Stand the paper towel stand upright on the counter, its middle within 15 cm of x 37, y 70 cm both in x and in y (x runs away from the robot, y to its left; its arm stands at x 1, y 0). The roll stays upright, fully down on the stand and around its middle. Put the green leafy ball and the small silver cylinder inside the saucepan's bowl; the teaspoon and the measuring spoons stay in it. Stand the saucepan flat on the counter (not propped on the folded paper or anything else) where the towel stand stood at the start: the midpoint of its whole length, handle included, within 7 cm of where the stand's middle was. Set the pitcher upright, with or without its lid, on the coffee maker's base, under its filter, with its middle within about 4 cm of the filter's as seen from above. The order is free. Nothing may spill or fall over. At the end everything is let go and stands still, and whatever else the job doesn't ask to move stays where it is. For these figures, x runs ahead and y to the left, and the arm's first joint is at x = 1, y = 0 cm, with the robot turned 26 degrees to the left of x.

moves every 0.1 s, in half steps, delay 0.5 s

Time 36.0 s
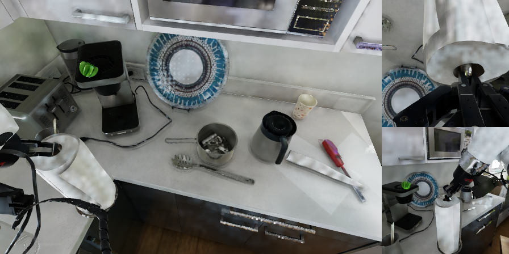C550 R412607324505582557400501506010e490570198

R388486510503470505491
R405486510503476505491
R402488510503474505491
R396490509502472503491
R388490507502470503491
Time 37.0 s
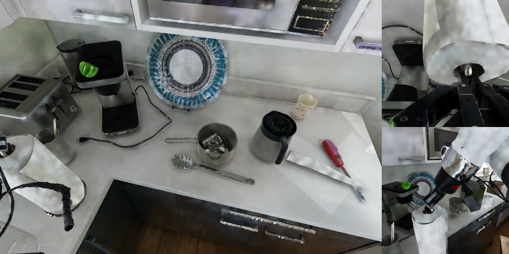C550 R382607323488582556403502475010e483568211

R406536505502476506491
R424534507502480506491
R447532508503486505491
R464526508503492505491
R475522506505494504491
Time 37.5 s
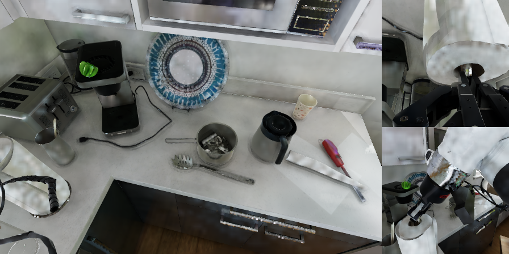C550 R366611323479582553408502461010e478569218

R482516503505496504491
R486514500508496504491
R488510501508498504491
R491510501508498504491
R493510500508500504491
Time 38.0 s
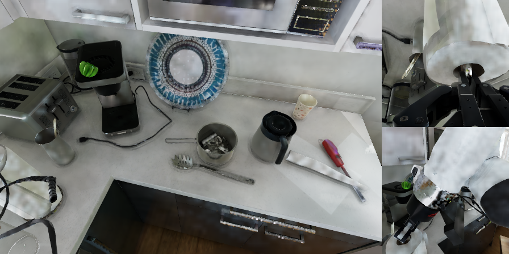C550 R358620324474583549411500454010e474570224

R493506500508500504491
R494510499505500504491
R494514499505502504491
R496514498
R497514500
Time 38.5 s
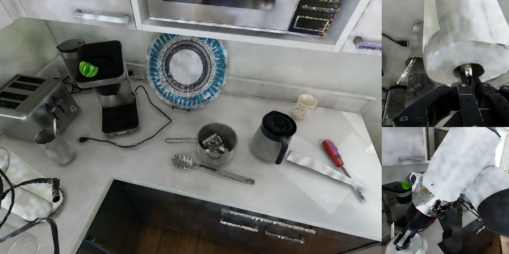C550 R357624324473583549412500452010e474570225

R497512500
R497512500
R497512500
R497512500
R499512498
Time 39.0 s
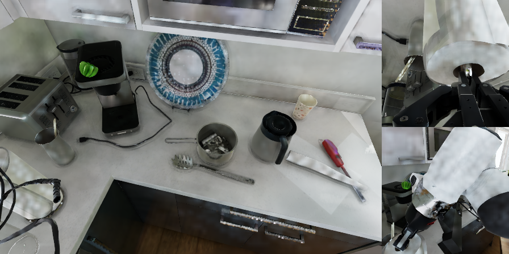C550 R356624324473582550412501452010e474570225

R500512497
R503510498
R505510497
R505510497
R505510497
R505510497
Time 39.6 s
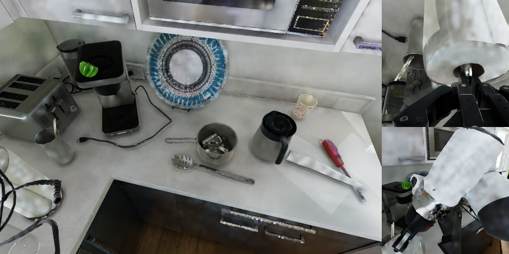C550 R355624324472581552412500452010e474570225

R505510497
R505510497499500498527
R505510497499500498527
R505508497499500498526
R500494500500500500516
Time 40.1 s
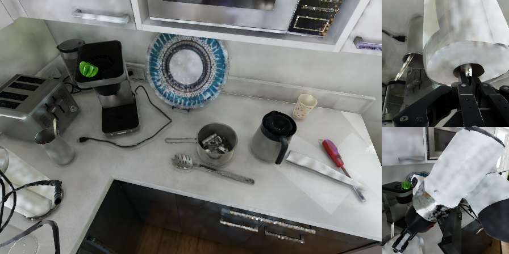C550 R355624324472580552412500453010e474570224

R498486501500500500507
R501492502
R501492502
R501492502
R500492500
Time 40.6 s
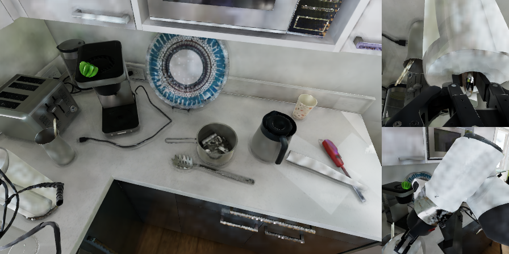C550 R356627324472581552412500453037e474570224

R500492500
R498494501
R497496500
R499492496
R500490490
R508470480
R517450469
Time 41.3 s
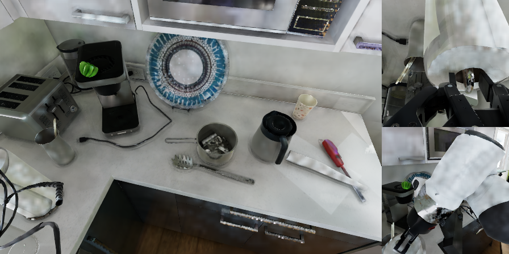C550 R356626324473581552412500453036e474570224

R533426474504506502500
R549410483507512503500
R558418510511518505540
R562434537512526506540
R559452556513528508540
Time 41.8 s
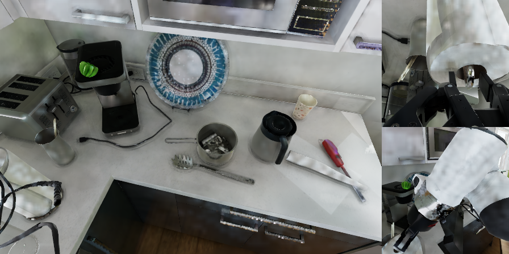C550 R357622323473581552411500454036e475570222

R554468574515530507539
R551478584516532506529
R549480591518532505520
R530486571512524504510
R524490573512524504500
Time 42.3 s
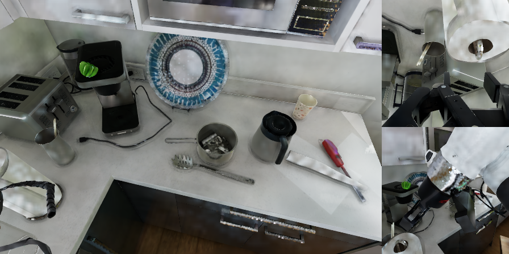C550 R367607324477577559407500464058e479569216

R523490579512526504500
R527490591515528504500
R517494576512522504500
R516494579512522504500
R518494582514524502500
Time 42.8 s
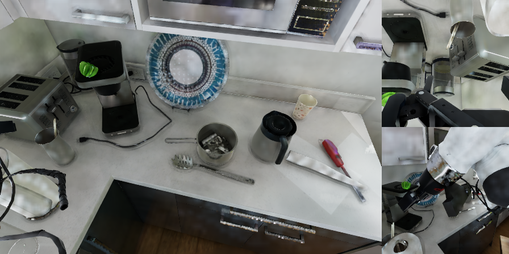C550 R377603337487571569402501481087e478569217

R524490590517526503500
R515494577514520502500
R514498580513522501500
R518498585513524501500
R522496594516526501500
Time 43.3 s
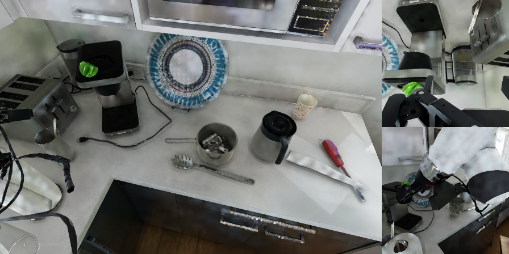C550 R385601350499565576400501497087e476570223

R512498580513520501500
R512502584513518501500
R515504587513520501500
R521504597514522500500
R511506582512518499500
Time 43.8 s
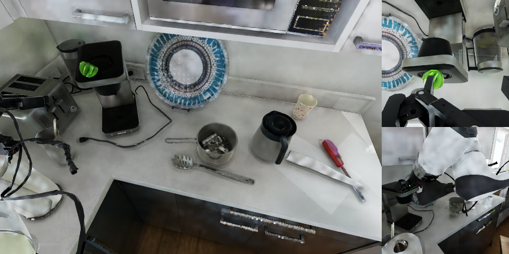C550 R393598363512558580401502513087e474571231

R511512585510516500500
R510516588510514500500
R512518591510514498500
R506518579509512499500
R499522569509508499500
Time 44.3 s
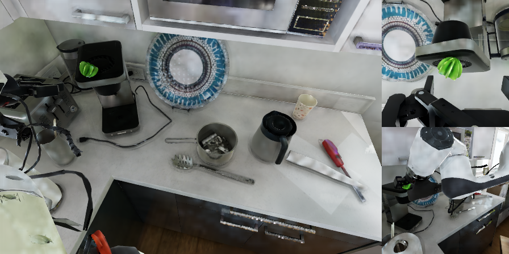C550 R400597377524552582404501527087e471575240

R492522559507506500500
R492520552506504498500
R490520546506504498500
R489518540
R488518535
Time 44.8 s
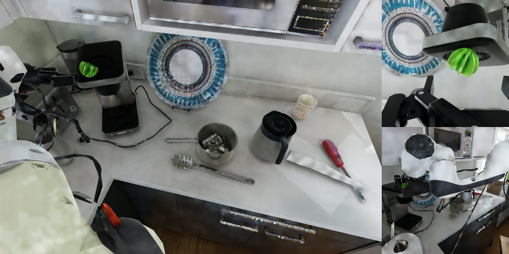C550 R406598390532549581407501536087e468579249

R485516528
R486516525
R484518523
R486520525
R484520526
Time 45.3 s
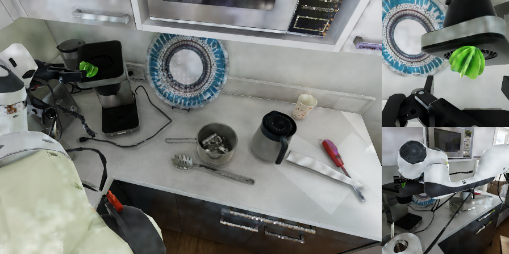C550 R409600396535548581408500539087e466582254

R483518524
R480516521
R480514517
R479512515505496497500
R478512513505496497500
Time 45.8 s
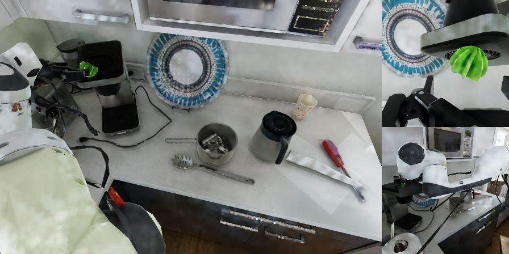C550 R410601398536548580409500540087e465584256

R479512512
R484510509
R492504506
R498498504
R501496502
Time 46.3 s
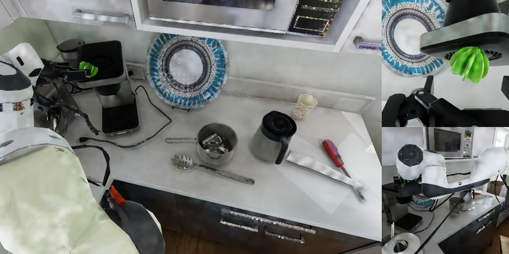C550 R410601400536546581408501540087e465585257

R502496499
hold
hold
hold
hold
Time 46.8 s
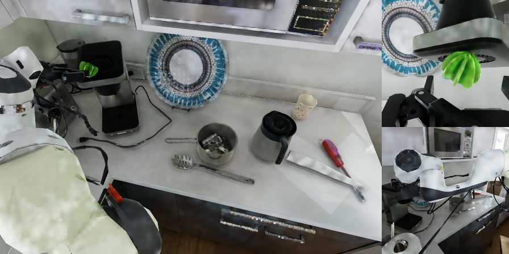C550 R407603401535545582408501539087e464586258

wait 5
R507508507
R515514519
R524524537
R528532551
R525530546
R518524543
R513516540
R506506530
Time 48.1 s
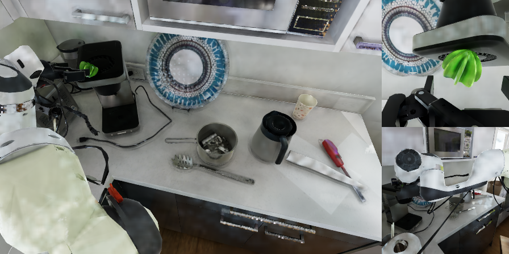C550 R409603402535545582408500539087e464586259

R502502523
R500498517500500500460
R499498513500500500460
R499498513500500500460
R500498510500500500460
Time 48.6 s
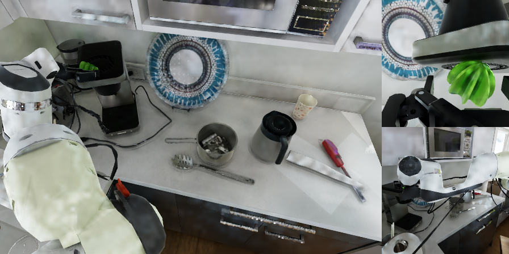C550 R413608408535546582408501540087e464588262

R499500508500498500460
R499500506499498498460
R498500504499498498460
R498500501499498498460
hold
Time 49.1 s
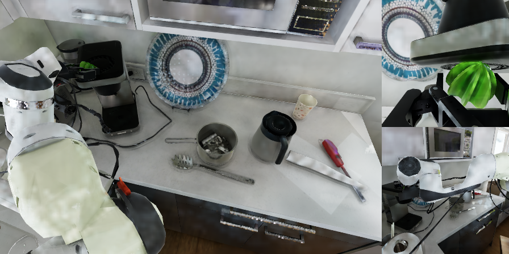C550 R413608410535545582408500540058e464589263

hold
hold
hold
R500486493
R496472488
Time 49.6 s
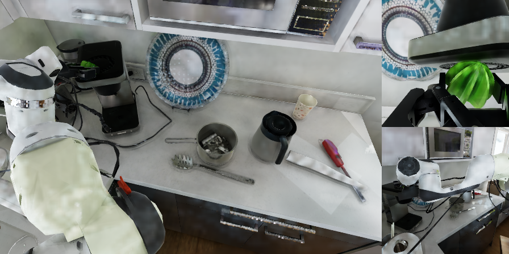C550 R413608411535545582408500539058e464590264

R496460483
R496454476
R501466477
R505480479
R508492480496506501490
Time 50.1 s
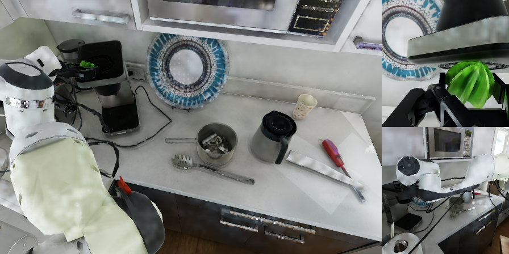C550 R412607410535545582408500539058e464590263

R509498481496506501490
R509500481496506501490
R506500481496506501490
R505500482
R502498486
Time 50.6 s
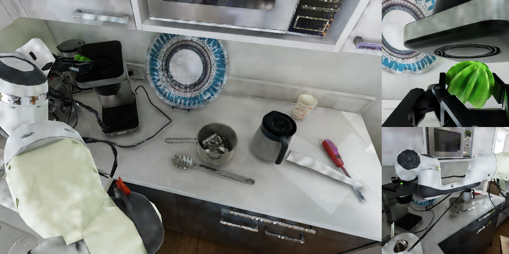C550 R410602410533544583407500537058e463590263

R503498491
R505500497
R504502499
R504504502
hold
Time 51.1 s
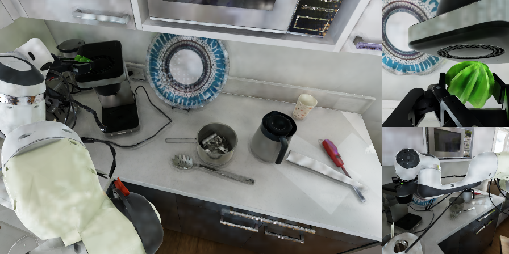C550 R411602408535545582408500539058e463589263

hold
hold
hold
hold
hold
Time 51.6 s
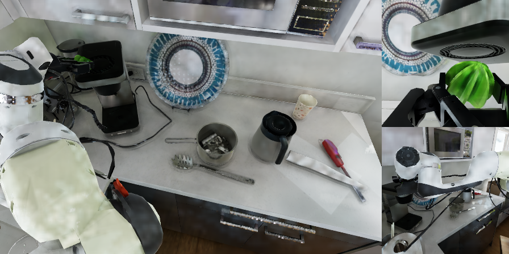C550 R412601408536546581408500540058e463589262

hold
hold
R511496495498498501490
R520494491497500502490
R548496481489500505490
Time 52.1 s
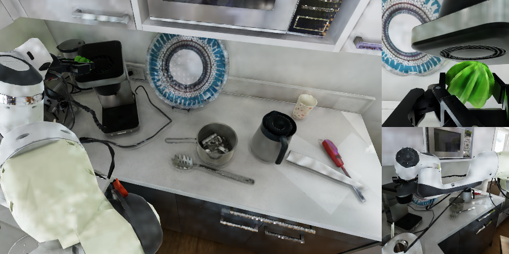C550 R412602407536546581408500540058e464588262

R571498472483500507490
R569498474485500506490
R575502472485500506490
R576514469483500507490
R581522466480500509490
R559518473486498508490
R559522473486498508490
R561528472486498508490
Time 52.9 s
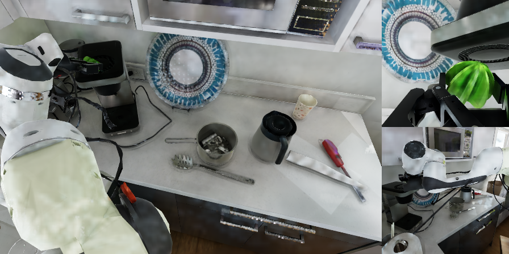C550 R422601404536554576409500542058e468584258

R570538471482498510490
R556526478487498506490
R558528479487498506490
R560532478486498508490
R567540477482498510490
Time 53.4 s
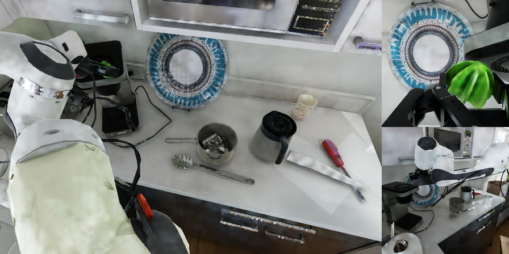C550 R436605400534564569410500544058e475579252

R553528485487498506490
R556530485487498506490
R557534484486498508490
R565540481484498509490
R551528489490498507490
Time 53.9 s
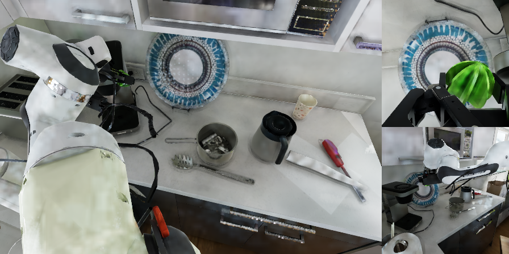C550 R449612396531573561411500545058e479576248

R552530488490498507490
R554534487487498509490
R562540484485498510490
R548528491489498508490
R550528492489498508490
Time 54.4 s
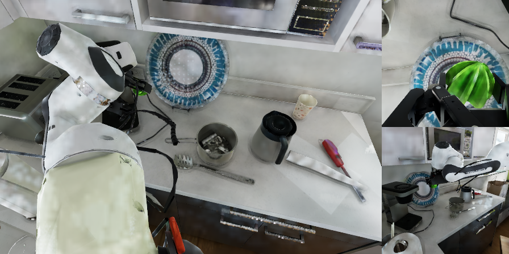C550 R462620393528580552412500547058e482574245

R552532491489498508490
R561540486485498510490
R548530491489498505490
R552530491487498506490
R552534491486498508490
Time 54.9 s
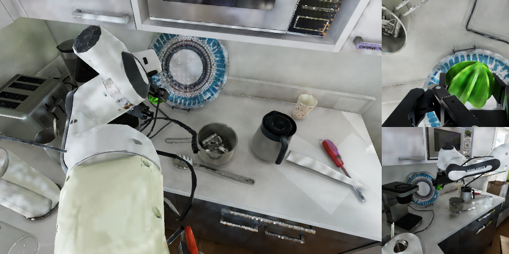C550 R474627390524586544413500549058e485574243

R560540488482498510490
R548532491486498508490
R549536493486498508490
R550540494484498509490
R559548493481498511490
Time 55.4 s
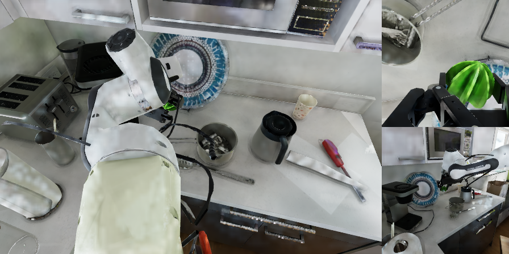C550 R485634387520591536413499550058e487574244

R546538500484498509490
R550542502484498509490
R551544503482498510490
R558548503481498511490
R544536511486498508490
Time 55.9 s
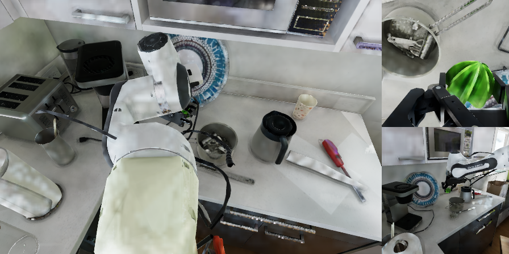C550 R498641383515595527414499551058e490574244

R546538514487498509490
R547544516485498510490
R555552513481498511490
R543540516484498509490
R542548522485498510490
